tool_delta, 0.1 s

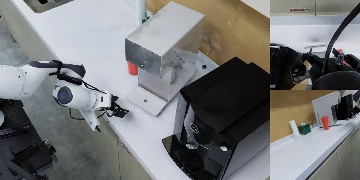R -58 1139 876, 61 69 40, -55 0 84, 84. Camera 1193, 0 76 65, 100 0 0

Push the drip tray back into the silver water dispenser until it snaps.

R493467529498497498501
